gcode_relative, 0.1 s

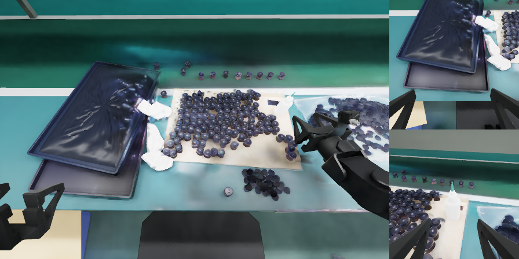R 493 -295 102, 96 16 -21, 17 -99 0, 63. L 277 323 200, 71 0 -70, 0 -100 0, 99. Base. Camera 218 25 522, 49 1 -87, 0 -100 -1

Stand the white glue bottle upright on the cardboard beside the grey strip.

M2
